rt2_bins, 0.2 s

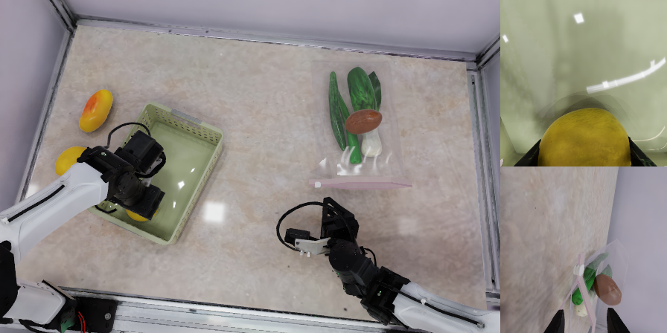R 274 -145 84, 87 26 -41, 39 14 91, 34. L 252 276 44, -1 0 -100, -32 -95 0, 64. Camera 71 20 920, 32 2 -95, 10 -100 1

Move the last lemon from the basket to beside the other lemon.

0 128 128 128 128 128 128 164 127 129 162 129 129 128 96
